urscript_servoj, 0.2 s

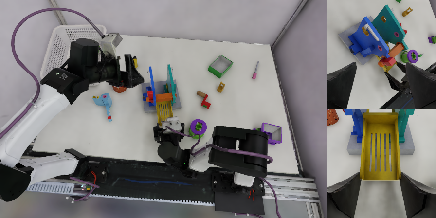R joints 79 105 26 59 65 19, 210 -13 59, 97 22 -14, 22 -98 0, 65. L joints -23 67 64 -30 18 -19, 291 118 260, 63 -60 -50, -41 -80 44, 84. Camera -122 -14 829, 46 2 -89, 7 -100 1
servoj([1.3799, 1.8343, 0.4469, 1.0265, 1.1386, 0.3253]) # right
rq_move(60) # right
servoj([-0.3953, 1.1659, 1.1139, -0.5252, 0.3080, -0.3276]) # left
rq_move(5) # left

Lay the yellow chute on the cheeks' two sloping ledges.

servoj([1.3794, 1.8343, 0.4469, 1.0265, 1.1379, 0.3225]) # right
rq_move(184) # right
rq_move(1) # left
